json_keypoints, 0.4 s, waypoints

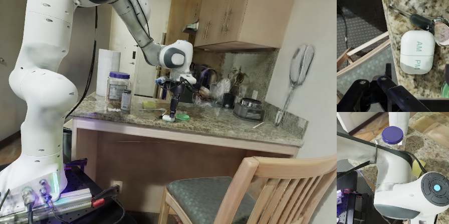R 559 -61 35, 0 0 -100, 84 55 0, 68. Camera -219 -652 319, 75 60 -27, 65 -74 16
{"arm": {"points": [558.8, -61.3, 155.2, 522.3, -84.8, 35.0, 595.7, -36.7, 35.4]}}

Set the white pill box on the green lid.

{"arm": {"points": [557.3, -54.8, 130.4, 520.0, -78.3, 10.5, 594.4, -32.2, 10.3]}}
